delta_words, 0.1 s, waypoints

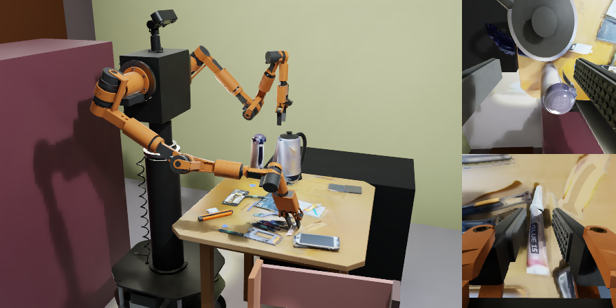R 251 865 1559, 30 88 37, 87 -10 -47, 29. L 248 607 2105, -1 100 -2, -34 -2 -94, 73. Camera 890, 0 34 94, 100 0 0

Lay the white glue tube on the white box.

R down 3 away 1 tipaway 0 close 1 L right 0
